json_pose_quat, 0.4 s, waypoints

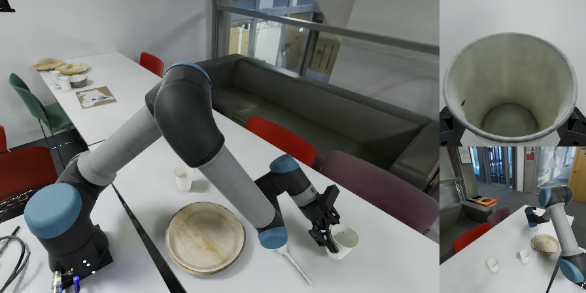R 629 -427 87, 20 -74 -64, -97 -26 0, 64. Camera 87 -523 735, 49 63 -60, 80 -60 3
{"arm": {"position": [0.629, -0.427, 0.087], "rotation": [0.259, 0.719, -0.550, 0.337], "gripper": 0.064}}

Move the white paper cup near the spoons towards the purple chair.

{"arm": {"position": [0.600, -0.496, 0.060], "rotation": [0.259, 0.720, -0.550, 0.336], "gripper": 0.067}}
